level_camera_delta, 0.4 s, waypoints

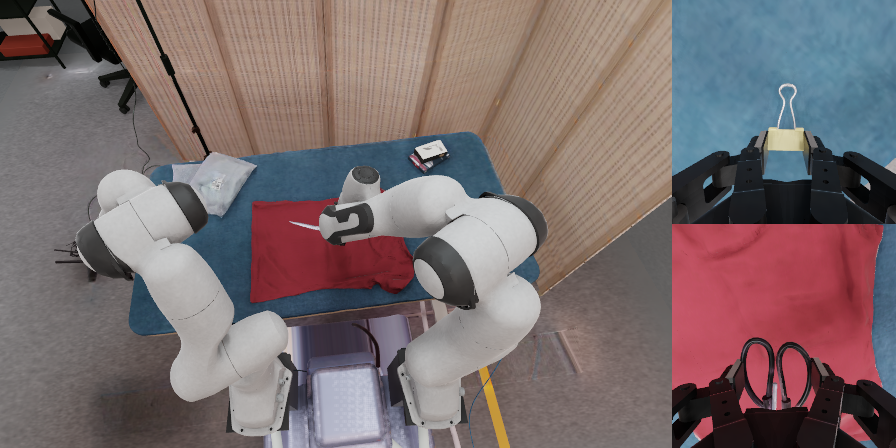R 11 1034 573, -18 98 3, -17 0 -99, 55. L -592 1107 580, 0 100 -1, -66 -1 -75, 29. Camera 1167, -1 86 51, 100 1 0

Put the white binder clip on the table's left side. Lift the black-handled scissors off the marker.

R501499500500500500460 L492522503501500500471
